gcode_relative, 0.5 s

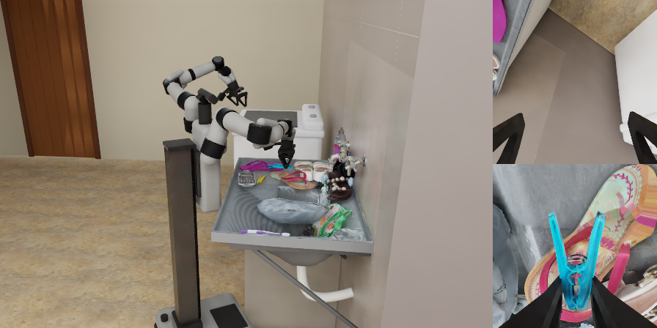R 381 -126 86, 5 9 -100, 62 78 10, 23. L 340 339 288, 38 -8 -92, -11 99 -13, 89. Base. Camera -533 -1819 792, 36 87 -34, 92 -39 0

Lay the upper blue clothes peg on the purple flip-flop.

T1 G91 G1 X14.9 Y54.9 Z-0.5 A0.1 B-0.3 C6.2 S12.8
